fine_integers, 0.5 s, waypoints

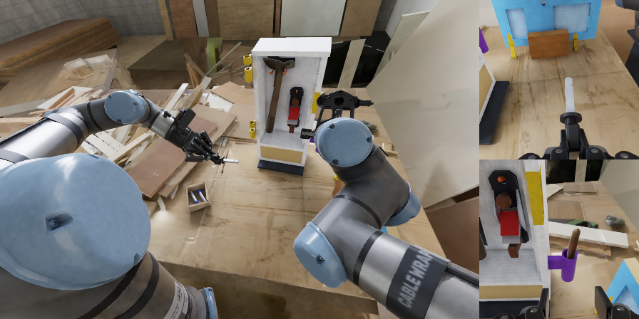R 554 -131 320, 77 -13 -62, -15 -99 2, 47. L 493 214 254, -10 -76 -64, -99 13 0, 13. Camera 73 6 734, 65 19 -74, 17 -98 -10
55401,-13126,31966,27501,-1917,13223,4744,49293,21413,25381,15673,-17965,7370,1259

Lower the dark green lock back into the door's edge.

58340,-29909,33195,30687,-691,5425,3008,49059,7918,23121,16534,-17702,7367,0
